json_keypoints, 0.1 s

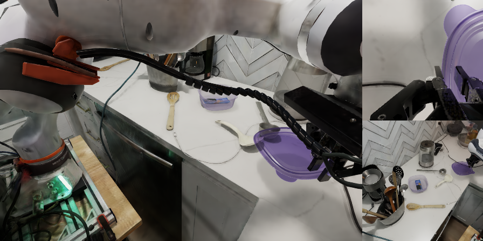R 431 -615 107, -1 0 -100, 54 84 -1, 19. Camera 48 -600 413, 55 61 -58, 74 -67 0
{"arm": {"points": [432.1, -614.7, 227.4, 420.3, -631.4, 107.5, 441.5, -598.2, 107.3]}}

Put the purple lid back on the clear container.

{"arm": {"points": [467.6, -525.6, 230.3, 461.3, -533.7, 110.3, 472.4, -516.5, 110.3]}}
